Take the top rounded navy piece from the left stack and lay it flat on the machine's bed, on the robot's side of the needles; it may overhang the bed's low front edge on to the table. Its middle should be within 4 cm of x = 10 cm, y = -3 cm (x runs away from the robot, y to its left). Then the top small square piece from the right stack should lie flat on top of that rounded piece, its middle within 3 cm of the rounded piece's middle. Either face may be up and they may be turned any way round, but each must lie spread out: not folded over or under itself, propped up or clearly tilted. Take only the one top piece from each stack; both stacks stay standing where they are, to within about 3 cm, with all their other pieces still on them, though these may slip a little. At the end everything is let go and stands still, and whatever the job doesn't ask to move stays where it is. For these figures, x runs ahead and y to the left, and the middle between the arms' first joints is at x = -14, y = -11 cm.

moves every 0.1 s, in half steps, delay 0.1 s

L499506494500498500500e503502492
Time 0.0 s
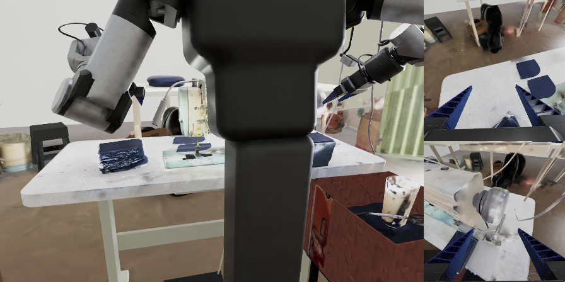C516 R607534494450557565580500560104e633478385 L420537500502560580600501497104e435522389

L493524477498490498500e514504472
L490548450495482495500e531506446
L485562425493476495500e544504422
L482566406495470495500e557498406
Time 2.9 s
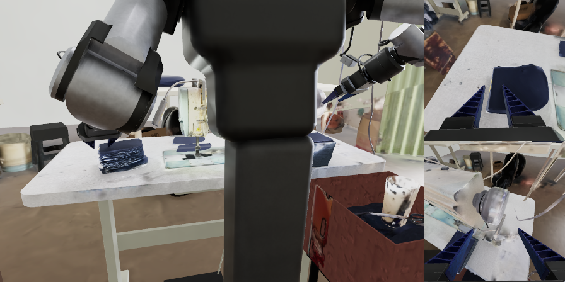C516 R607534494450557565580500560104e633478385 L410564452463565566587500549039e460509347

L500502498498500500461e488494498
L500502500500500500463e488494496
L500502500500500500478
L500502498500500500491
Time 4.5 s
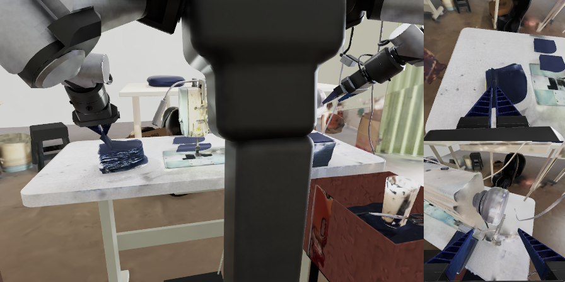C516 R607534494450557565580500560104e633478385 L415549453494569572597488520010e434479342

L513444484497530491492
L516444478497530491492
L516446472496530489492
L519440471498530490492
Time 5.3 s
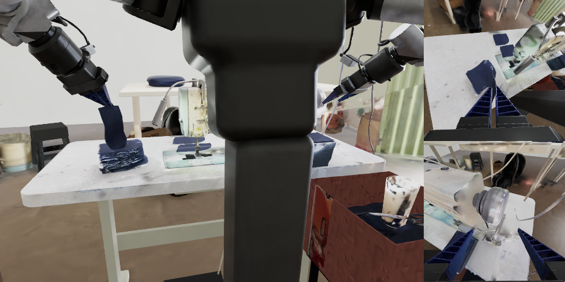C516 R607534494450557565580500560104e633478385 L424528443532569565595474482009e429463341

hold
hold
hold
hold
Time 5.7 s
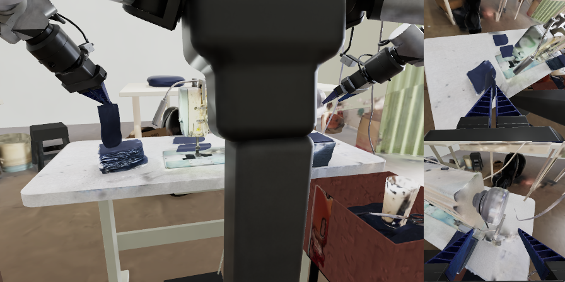C516 R607534494450557565580500560104e633478385 L424528443531569565595474482009e429463341

hold
hold
L527502484498506498492
L551502469499514494492
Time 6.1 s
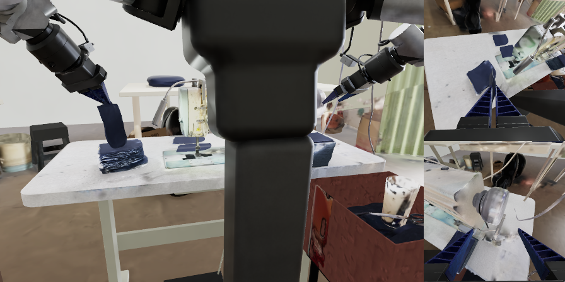C516 R607534494450557565580500560104e633478385 L428528441534569564594473478009e431463340

L562502463499516492492
L538502480499508496492
L541502482499510496492e518520489
L557504474499516494492e524528488
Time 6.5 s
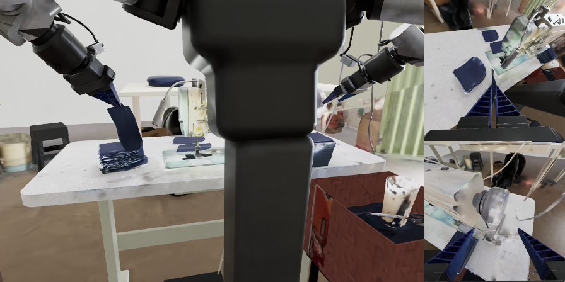C516 R607534494450557565580500560104e633478385 L438529435543568559590469470009e436465338

L565504472501518492492
L539504484501510496492
L543506484499510494492
L560508479499518494492e510526498
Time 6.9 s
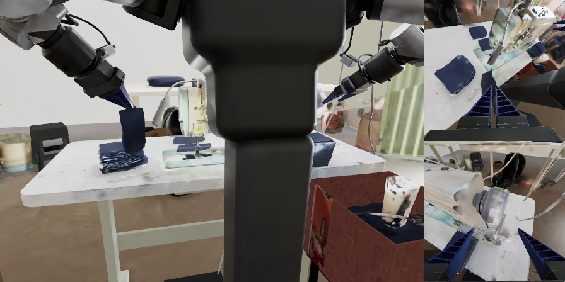C516 R607534494450557565580500560104e633478385 L448530430551567554586466461009e439469336

L570510477497522491492e512534498
L542504490501512494492
L542508492499514496492
L560514489497520493492
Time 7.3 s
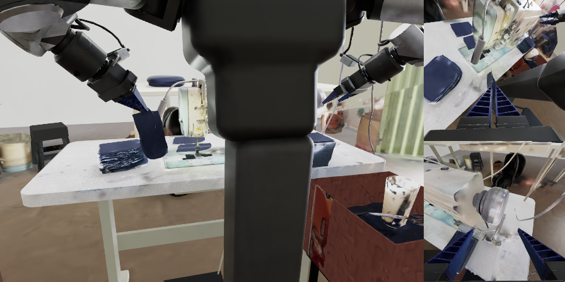C516 R607534494450557565580500560104e633478385 L459532427560565546579462451009e439473337

L571514489497524491492e486532512
L566522492499524492492e483544518
L567526498499524492492
L563526496497524493492
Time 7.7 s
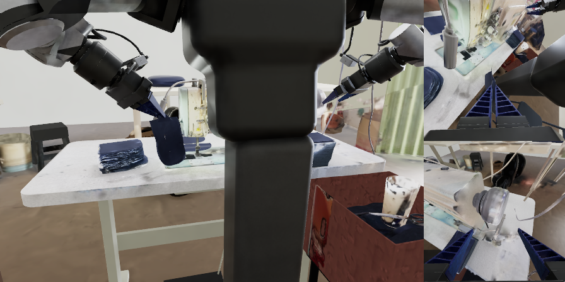C516 R607534494450557565580500560104e633478385 L471537425569563535569458441009e435478340

L563526498499524494492
L565528498499526494492e468546539
L563526498499524494492e471550542
L565522500503526496492
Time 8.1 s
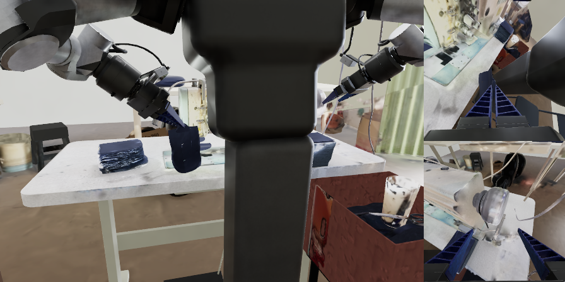C516 R607534494450557565580500560104e633478385 L484543425576561522556455430009e428486347

L569522501504526499492
L563518500505524497492
L562518504509524497492
L564524508510524502492
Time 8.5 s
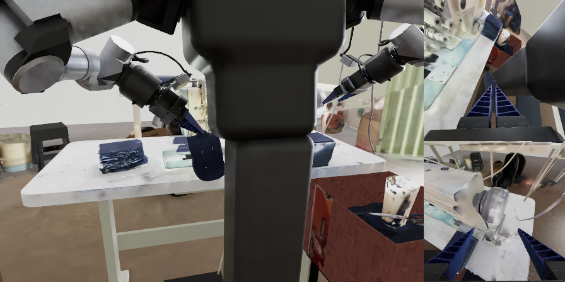C516 R607534494450557565580500560104e633478385 L496548425579560510542458419009e425495357

L555518509510520500492
L548518520518520501492
L544526531525518506492
L525518550531508509492
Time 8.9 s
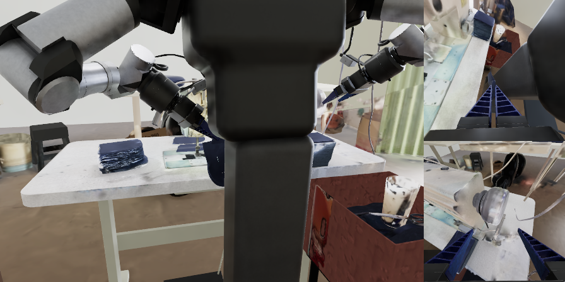C516 R607534494450557565580500560104e633478385 L507553429579561507531471409009e426505365

L506510564533500509492
L500504540519498505492
L496506540512494504492
L489514559515488506492
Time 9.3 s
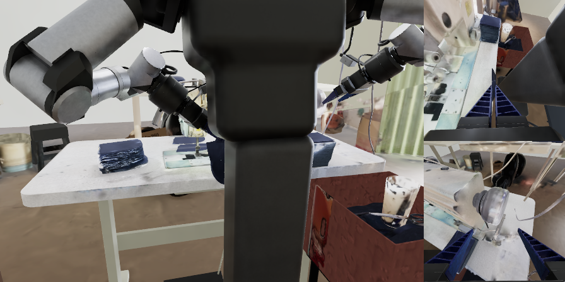C516 R607534494450557565580500560104e633478385 L507555440575564519533488406009e429510368

L489512555514488504492
L488520551510482504492
L483530560509470505492
L491522533504480503492
